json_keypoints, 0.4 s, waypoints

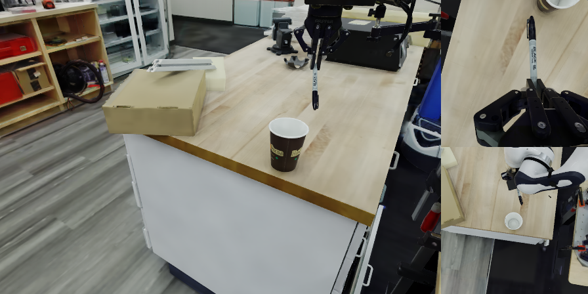R 486 -105 196, -1 4 -100, 90 45 1, 10. Camera 260 615 435, 49 -67 -56, -81 -58 -1
{"arm": {"points": [487.1, -109.2, 316.0, 472.9, -111.6, 195.9, 499.6, -98.3, 196.2]}}

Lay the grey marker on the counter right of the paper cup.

{"arm": {"points": [516.0, -198.2, 182.8, 484.1, -151.8, 76.4, 502.3, -143.6, 76.3]}}
